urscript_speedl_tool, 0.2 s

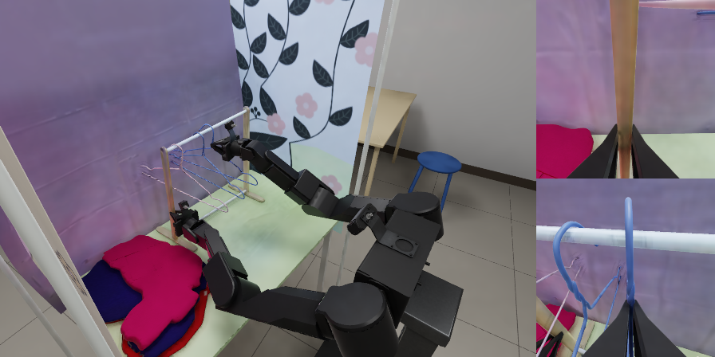R -208 550 1030, -91 9 41, 41 0 91, 4. L -367 776 895, -76 0 65, 65 0 76, 12. Base. Camera 942, 0 56 83, 100 0 0

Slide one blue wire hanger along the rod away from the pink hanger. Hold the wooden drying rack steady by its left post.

speedl(in_tool([-0.004, 0.001, 0.000, 0.00, 0.00, 0.00]), a=5) # right
rq_move(255) # right
speedl(in_tool([0.000, 0.000, 0.000, 0.00, 0.00, 0.00]), a=5) # left
rq_move(255) # left
set_base([0.000, 0.000, 0.00])
